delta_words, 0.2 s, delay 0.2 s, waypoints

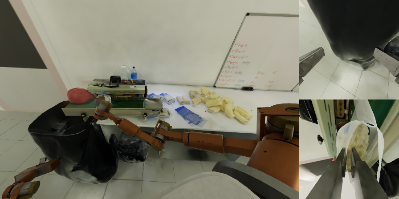R -347 480 616, -32 38 87, 13 93 -35, 5. L -673 775 314, -31 65 69, 92 0 40, 84. Base. Head -23 34. Camera 691, 2 57 82, 100 -3 0

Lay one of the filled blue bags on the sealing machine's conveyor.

R left 1 down 1 away 1 tipnear 1 close 5 L right 0 tipaway 0 B500500499 E501499
